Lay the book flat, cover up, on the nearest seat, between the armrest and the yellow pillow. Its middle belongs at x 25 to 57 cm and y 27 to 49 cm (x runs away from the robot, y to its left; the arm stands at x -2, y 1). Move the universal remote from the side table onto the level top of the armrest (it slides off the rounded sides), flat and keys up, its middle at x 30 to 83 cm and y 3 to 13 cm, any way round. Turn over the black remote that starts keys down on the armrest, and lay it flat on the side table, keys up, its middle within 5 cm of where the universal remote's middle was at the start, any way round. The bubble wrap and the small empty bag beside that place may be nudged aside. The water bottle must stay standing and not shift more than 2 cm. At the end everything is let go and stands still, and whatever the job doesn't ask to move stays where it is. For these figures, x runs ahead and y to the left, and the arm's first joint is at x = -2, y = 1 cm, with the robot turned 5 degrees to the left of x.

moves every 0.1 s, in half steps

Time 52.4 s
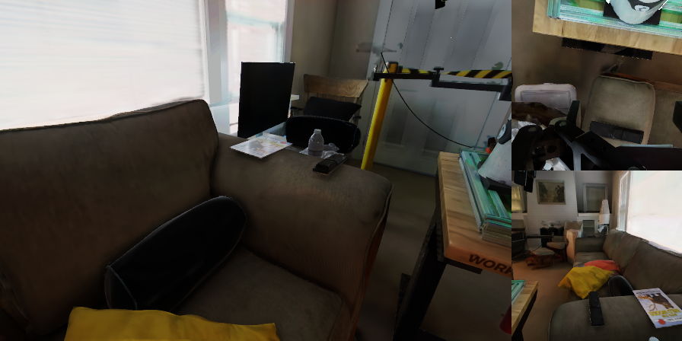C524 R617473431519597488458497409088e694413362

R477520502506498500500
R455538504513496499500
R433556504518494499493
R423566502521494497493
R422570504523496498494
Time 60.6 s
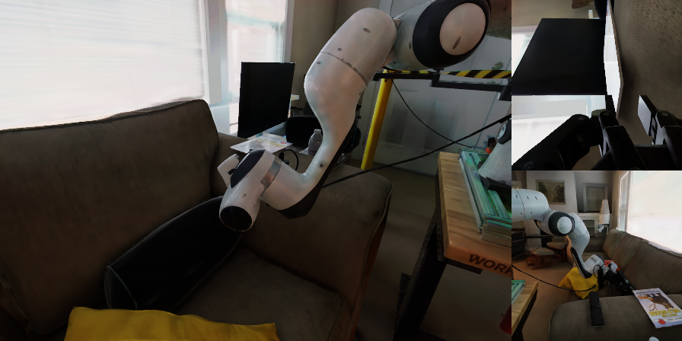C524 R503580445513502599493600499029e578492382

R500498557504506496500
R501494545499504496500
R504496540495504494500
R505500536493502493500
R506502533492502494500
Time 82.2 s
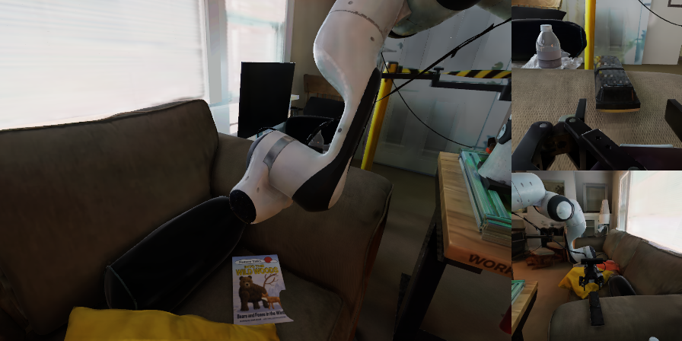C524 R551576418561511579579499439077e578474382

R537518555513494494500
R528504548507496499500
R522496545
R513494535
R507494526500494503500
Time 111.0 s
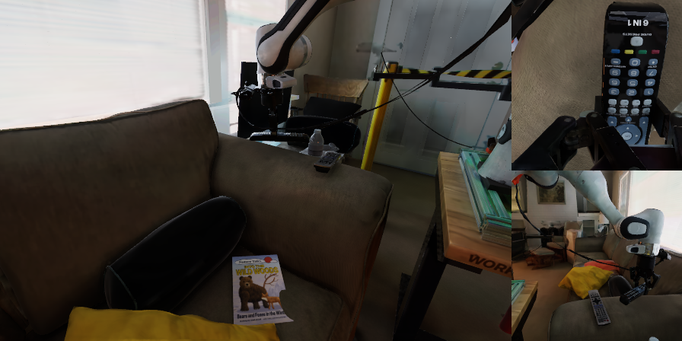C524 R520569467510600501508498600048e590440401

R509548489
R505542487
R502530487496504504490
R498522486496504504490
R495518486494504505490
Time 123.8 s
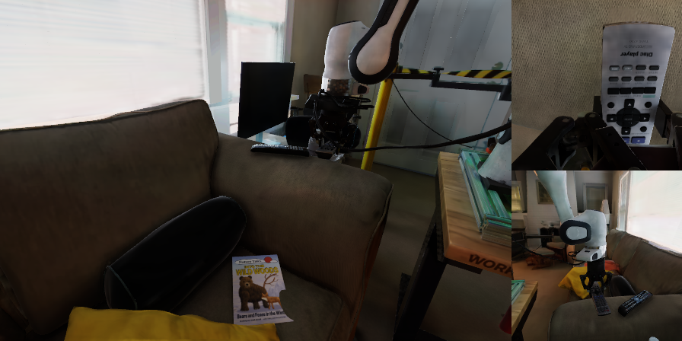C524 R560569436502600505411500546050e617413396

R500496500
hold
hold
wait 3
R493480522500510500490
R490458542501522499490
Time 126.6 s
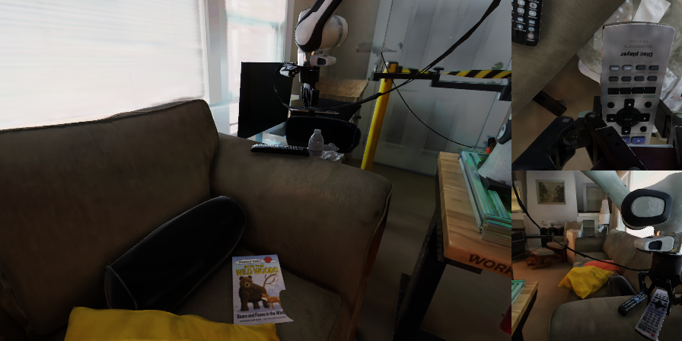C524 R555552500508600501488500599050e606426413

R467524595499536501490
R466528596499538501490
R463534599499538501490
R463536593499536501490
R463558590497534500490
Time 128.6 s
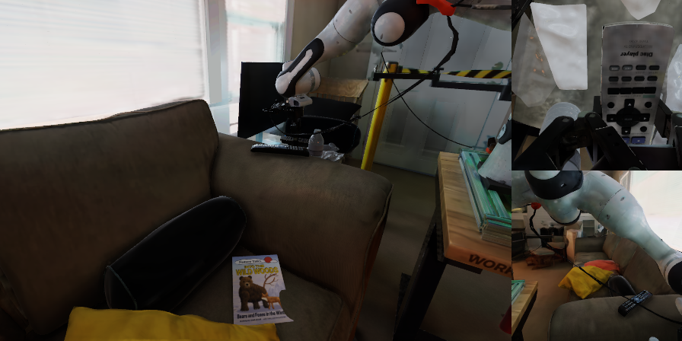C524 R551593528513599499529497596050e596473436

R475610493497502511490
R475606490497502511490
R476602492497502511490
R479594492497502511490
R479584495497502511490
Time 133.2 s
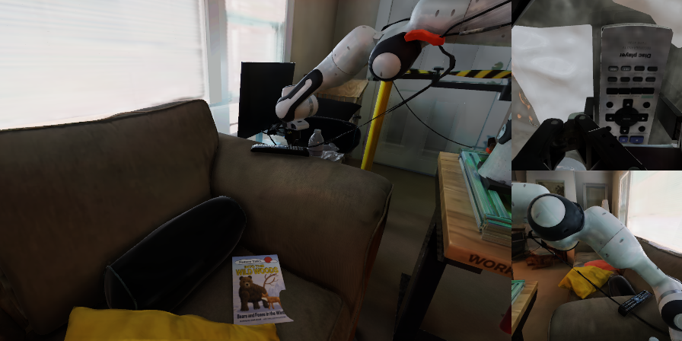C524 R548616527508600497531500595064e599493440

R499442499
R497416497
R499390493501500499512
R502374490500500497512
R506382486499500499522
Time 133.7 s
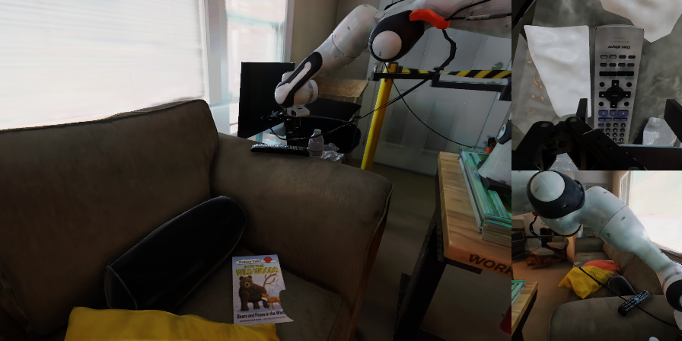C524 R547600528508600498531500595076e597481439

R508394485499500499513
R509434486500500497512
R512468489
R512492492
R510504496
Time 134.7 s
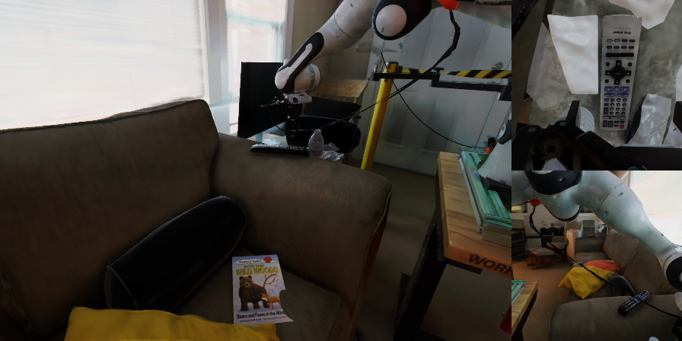C524 R548589526508600497530501595088e596469436

R500502506
R501502504
R500502503
hold
hold
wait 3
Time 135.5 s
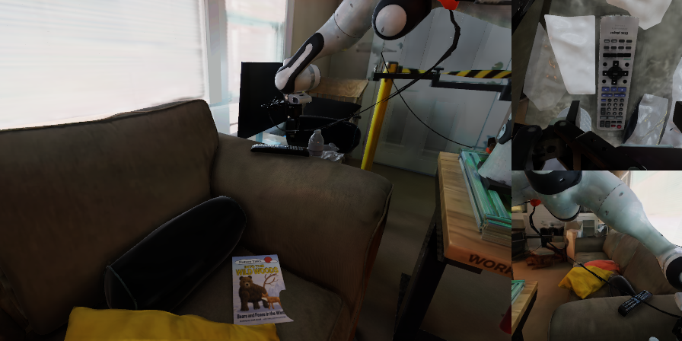C524 R548589526509600498530499595088e596469435

hold
hold
hold
hold
hold
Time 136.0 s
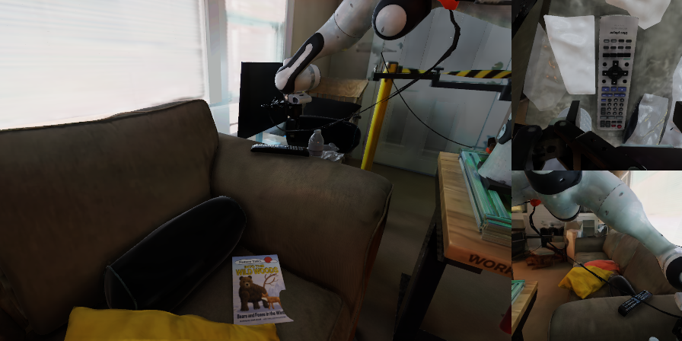C524 R548589526509600498531499595088e596469435

hold
hold
hold
hold
hold
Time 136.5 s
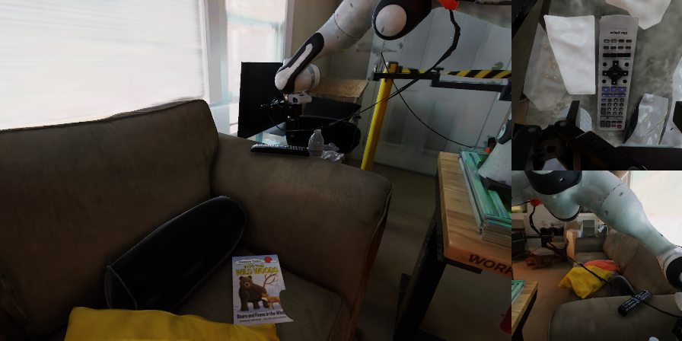C524 R548589526509600498531499595088e596469435

done
